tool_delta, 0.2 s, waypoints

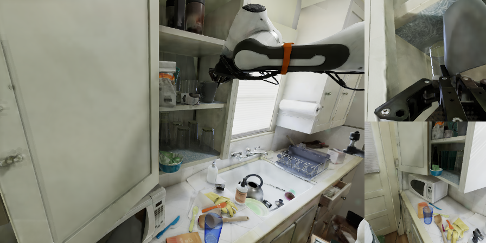R 178 2 768, -9 68 73, -99 -15 2, 9. Camera 943, 1 26 97, 100 -5 0

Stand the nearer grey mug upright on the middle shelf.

R496497495500499500492
